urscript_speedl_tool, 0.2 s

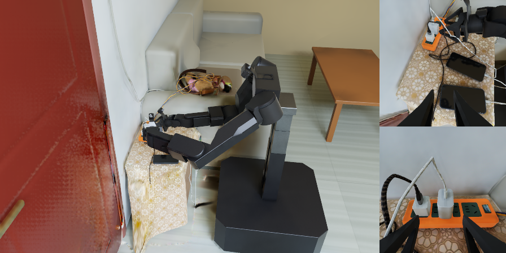R -225 1165 1711, -92 35 17, 19 1 98, 59. L -199 1054 1456, -10 64 76, 99 0 13, 26. Camera 1239, 0 56 83, 100 0 0

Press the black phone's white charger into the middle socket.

speedl(in_tool([-0.004, 0.003, 0.001, 0.00, -0.01, 0.00]), a=5) # right
rq_move(103) # right
speedl(in_tool([0.000, 0.000, 0.000, 0.00, 0.00, 0.00]), a=5) # left
rq_move(187) # left
